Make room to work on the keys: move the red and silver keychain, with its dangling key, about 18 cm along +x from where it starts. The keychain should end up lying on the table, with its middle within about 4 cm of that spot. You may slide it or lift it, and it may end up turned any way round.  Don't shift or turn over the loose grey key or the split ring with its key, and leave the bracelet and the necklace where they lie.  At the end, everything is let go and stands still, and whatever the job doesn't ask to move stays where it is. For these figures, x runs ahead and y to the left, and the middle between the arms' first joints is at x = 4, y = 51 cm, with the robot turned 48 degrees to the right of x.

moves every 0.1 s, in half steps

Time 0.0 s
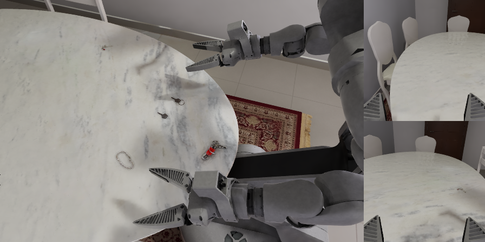C553 R506650438408534522522497597119e660602383 L476649308408534518519500598119e640602287

R511508472499492497490
R521518446500486494490
R528522440498484493495
R528524438499482491491
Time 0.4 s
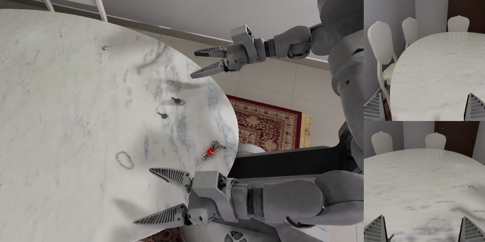C553 R510653429408537514514497599106e664596384 L476649308408534518519500598119e640602287

R530526434499482491491
R529524429499480491500
R521518454500488494500
R520518456500486494491
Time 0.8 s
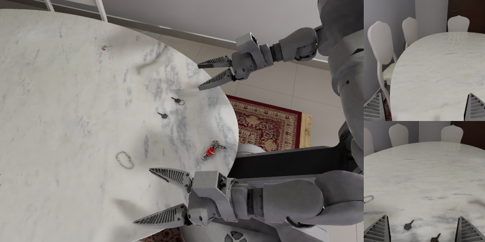C553 R514657418409541503502498600096e667589388 L476649308408534518519500598119e640602287

R523522442500482494491
R528528433501478492500
R518518455500486494500
R518520455501484492491
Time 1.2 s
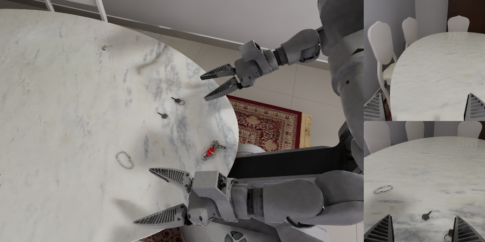C553 R518661408411545493491497600086e669586392 L476649308408534518519500598119e640602287

R523526440501480490491
R528530433501476490500
R526532433501474490491
R526536433504472489491
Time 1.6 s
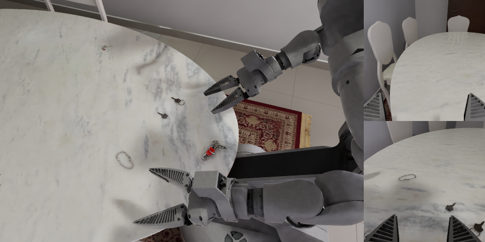C553 R523667395417552479474498597071e670586398 L476649308408534518519500598119e640602287

R520530445503476490500
R516528444503474490491
R517534440506468489491
R510524457505476491500
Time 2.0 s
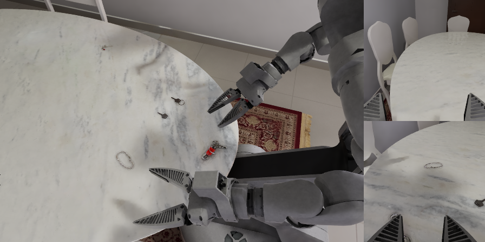C553 R527674384426558466456498590059e669593407 L476649308408534518519500598119e640602287

R504524461505476491492
R507530458505472491492
R501522471506478496500
R498522479506480496500
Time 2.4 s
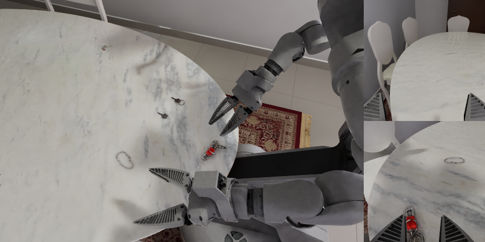C553 R528678376436563456442498582050e664604416 L476649308408534518519500598119e640602287

R503528478507478492500
R499526483506478494500
R495516490505486497500
R496514492505488497500
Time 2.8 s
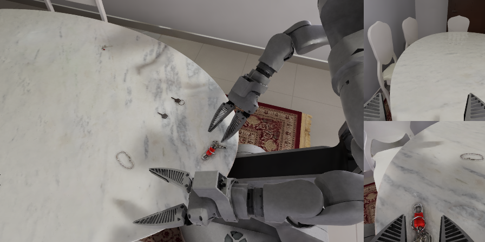C553 R528683373445567451432498574050e657613424 L476649308408534518519500598119e640602287

R500516494504488495500
R497516497503488497500
R497512497503490497500
R499512496503490497500
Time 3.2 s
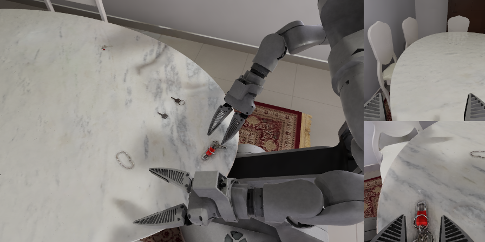C553 R528685372450570448427498568050e652619429 L476649308408534518519500598119e640602287

R497512495503492497500
R499512496503492497500
R499508497503494499500
R500506500
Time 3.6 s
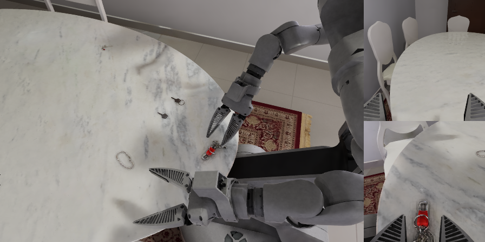C553 R527687371453571447424498565050e648622433 L476649308408534518519500598119e640602287

R502504501
hold
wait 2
R491516489
R485526481
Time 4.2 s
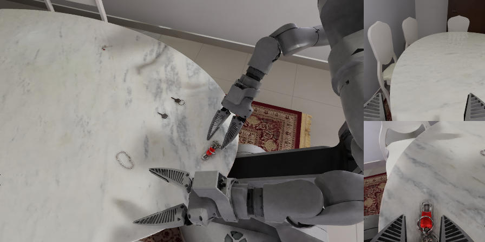C553 R527689368454571446423499564050e646623433 L476649308408534518519500598119e640602287

R479528487
R480522491
R486514498
R487512500
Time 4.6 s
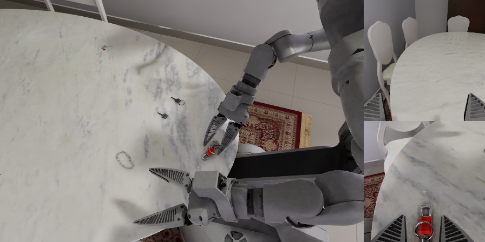C553 R525693366454571447423499564050e643626432 L476649308408534518519500598119e640602287

R490514497
R489512496
R489508496
R490508499
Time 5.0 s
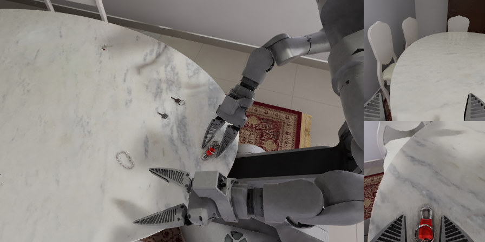C553 R523695364454571447423499564050e641628432 L476649308408534518519500598119e640602287

R492508499
R492508498
R492506499
R495504503
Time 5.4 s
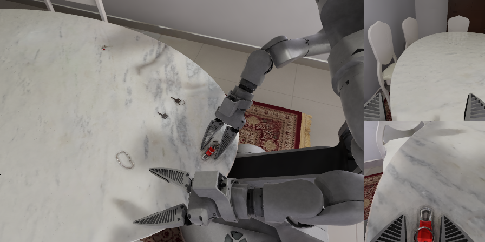C553 R522696364454571447423498564050e641629432 L476649308408534518519500598119e640602287

R497502503
hold
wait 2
R499502502500500500460
R499502502500500500460
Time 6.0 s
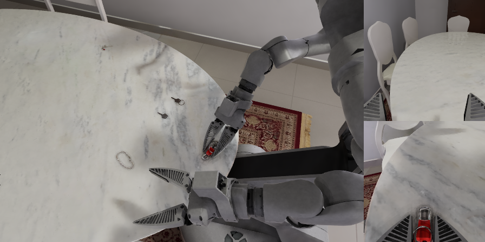C553 R522696364454571447424498564026e640629431 L476649308408534518519500598119e640602287

R500500500500500500470
R498498499500500500480
R498498499500500500480
R500500500500500500480
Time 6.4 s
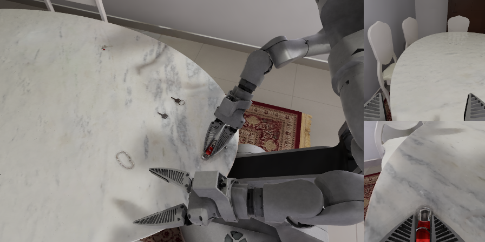C553 R522696364454571447424498565021e639630431 L476649308408534518519500598119e640602287

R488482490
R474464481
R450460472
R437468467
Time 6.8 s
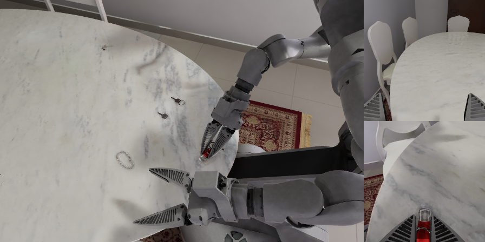C553 R517692359455572447423500564014e631636430 L476649308408534518519500598119e640602287

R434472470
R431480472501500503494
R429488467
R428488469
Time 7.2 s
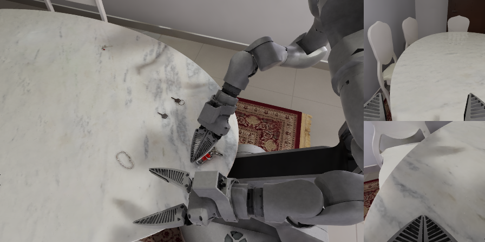C553 R506689351455572447423499564000e615644427 L476649308408534518519500598119e640602287

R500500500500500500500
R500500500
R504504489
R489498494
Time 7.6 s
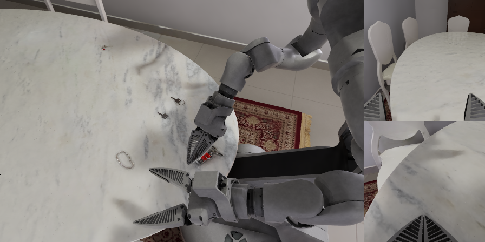C553 R504688350455572447423499564000e612645426 L476649308408534518519500598119e640602287

hold
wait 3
R523484514503506499522
R543468530505512497522
R557476537503510497537
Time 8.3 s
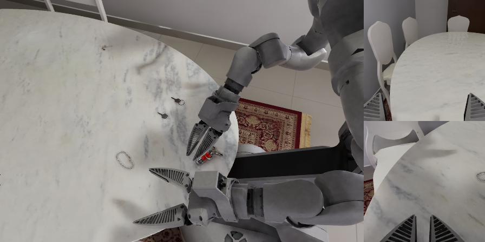C553 R508685355452572450426498568026e616644426 L476649308408534518519500598119e640602287

R564492529502508494524
R554498528502506494512
R539500517501504496500
R528508517503504499508e550478480
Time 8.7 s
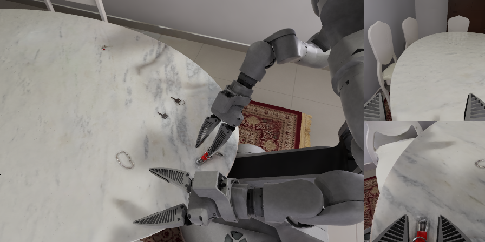C553 R516684360452574454429498571044e628640424 L476649308408534518519500598119e640602287

R524512516503506499508e555476473
R527512507499504496505
R518508508501504498500
R513504506e536480472
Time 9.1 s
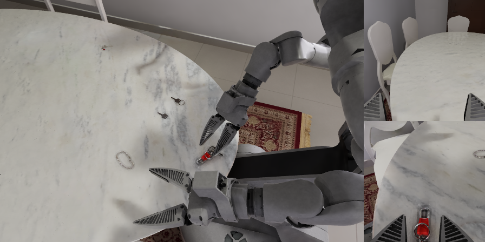C553 R520686363451575456432498573049e635636421 L476649308408534518519500598119e640602287

R511502506502502501500e536480465
R515506500501502498500
R513506500
R511506504500502500500
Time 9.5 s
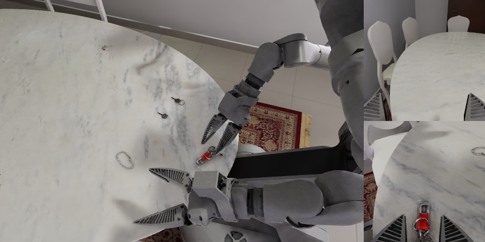C553 R522687364451576457433498574050e640633416 L476649308408534518519500598119e640602287

R511504506e528480465
R508502501e520486469
R506502496
hold
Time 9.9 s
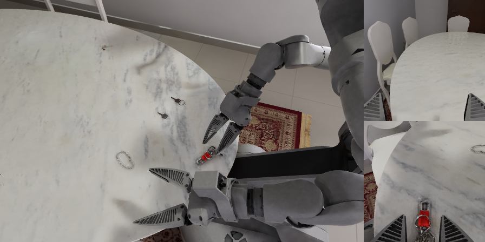C553 R523687364450576457433498575050e644631412 L476649308408534518519500598119e640602287

hold
hold
R490514493500504500500
R483526488
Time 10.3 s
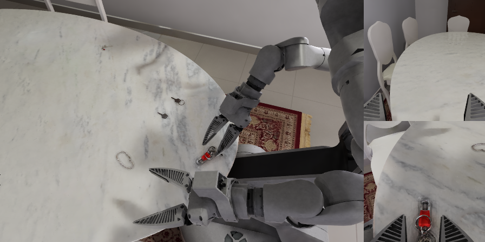C553 R523689363450576458434498575050e644631410 L476649308408534518519500598119e640602287

R479526487500504500500
R481520486e496502453
R487512489500502500500e500496454
R493510489
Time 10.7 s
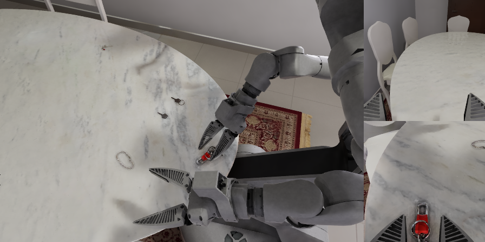C553 R519693362450576460436498577050e643632403 L476649308408534518519500598119e640602287

R492510491
R490508491
R490506491e501496477
R490506493e502494473
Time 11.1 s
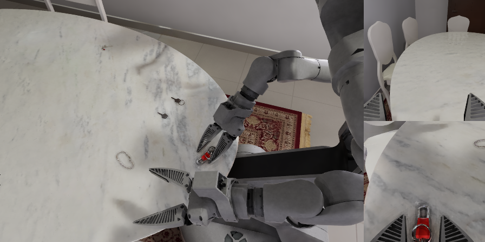C553 R518695360450576459436498576050e642632400 L476649308408534518519500598119e640602287

R494508494
R497506497
R496506499
R496502501499502502460
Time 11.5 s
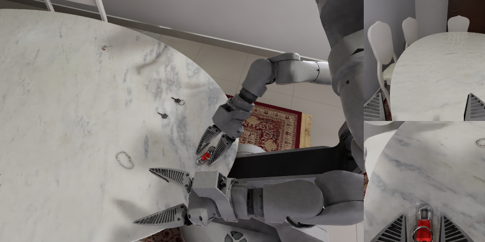C553 R517696359449576459436498577040e641632398 L476649308408534518519500598119e640602287

R496500501499502502460
R501500498500500500471
R501500498500500500481
R501500498500500500481
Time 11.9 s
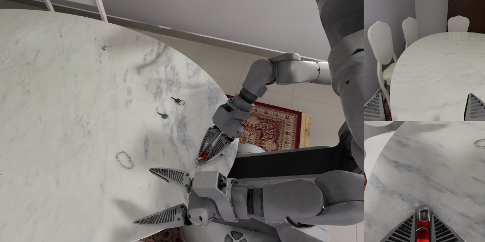C553 R517696359449576460436498577020e642631398 L476649308408534518519500598119e640602287

R500502500500500500481
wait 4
R500500500500500500514
R502500501500500500509
R502500501500500500508
hold
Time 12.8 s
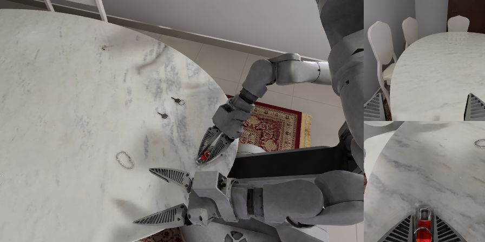C553 R517696359449576460436498577027e642631398 L476649308408534518519500598119e640602287

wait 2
R496500499
R493500496
R492500498501500498473
R496500499501500498473
R495498503500502500482
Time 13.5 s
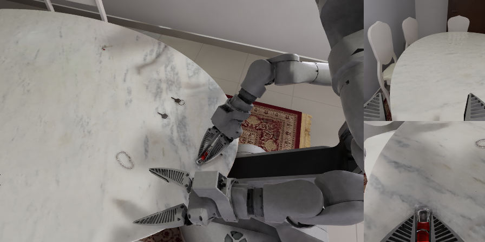C553 R517697359449576460436498577019e640633398 L476649308408534518519500598119e640602287

R497500501500500500483
R498500499500500500483
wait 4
R478490489
R459482476
R440482470e436534471
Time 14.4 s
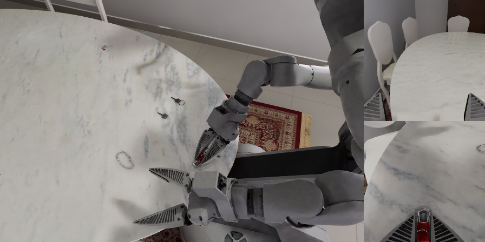C553 R512695356450577460436498577019e634636396 L476649308408534518519500598119e640602287

R433486468e429530459
R441488467
R439492468
R435496467
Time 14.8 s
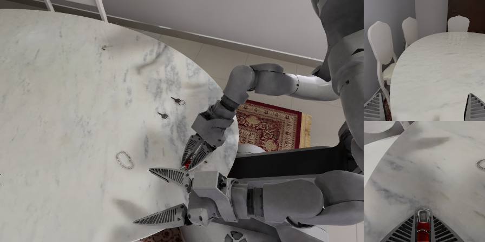C553 R500694349450577460436499577019e621641390 L476649308408534518519500598119e640602287

R440494470e447504456
R446496472e457496451
R453498468
R457498476
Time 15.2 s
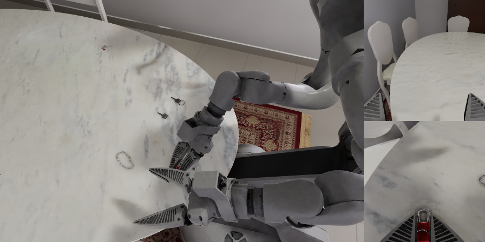C553 R491694343450577460436499577019e612642382 L476649308408534518519500598119e640602287

R466498483
R475498488
R480500489e489494482
R483502488e493494483
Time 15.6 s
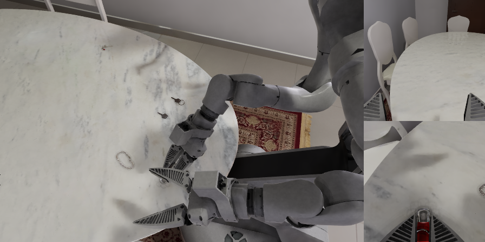C553 R486694341450576460436498577019e607641379 L476649308408534518519500598119e640602287

R486504491
R489504494
R487502494
R487502494
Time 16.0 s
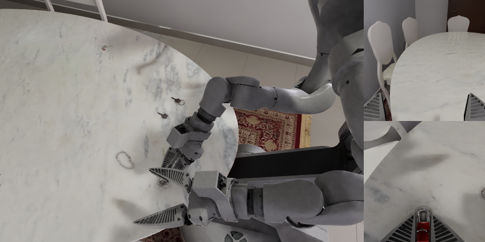C553 R484696339450577460436499577019e606641378 L476649308408534518519500598119e640602287

R490500497
R494502498
R496506499
R498504499
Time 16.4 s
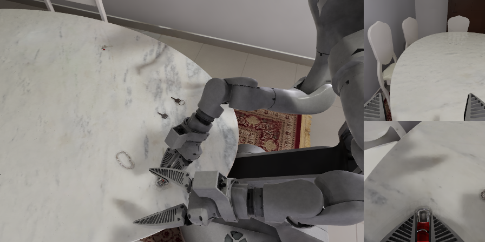C553 R483696339449576460436498577019e605641378 L476649308408534518519500598119e640602287

hold
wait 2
R501502498500500500533
R501500498500500500533
R501500498500500500527
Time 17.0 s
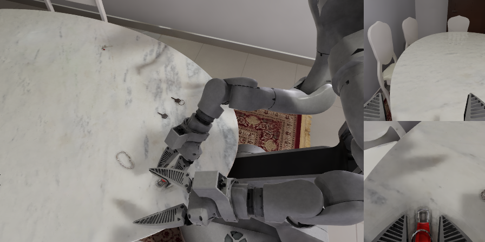C553 R483696339449576460436498577047e605641377 L476649308408534518519500598119e640602287

R501500498500500500505
hold
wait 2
R512476510
R523450520
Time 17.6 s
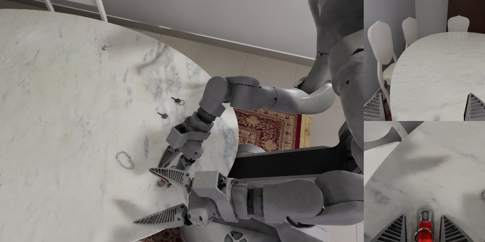C553 R485693340450576460436498577050e606641379 L476649308408534518519500598119e640602287

R537434537
R546428548
R530458533e505522563
R504490528e505504516
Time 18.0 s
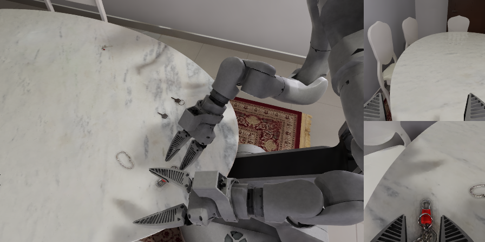C553 R492683345449575459436498577050e606646390 L476649308408534518519500598119e640602287

R497498510e508494488
R498498506e509494486
R498498506e509494486
R498498506e509494486
R498498506e509494486
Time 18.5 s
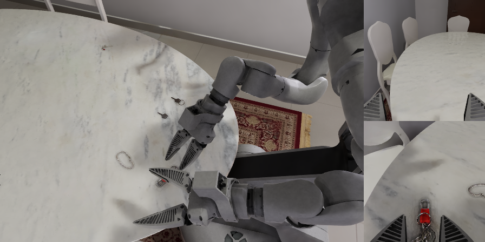C553 R492683346449576459436498577050e606646390 L476649308408534518519500598119e640602287

R499498504e509494486
Re509494484
Re509494484
Re509494484
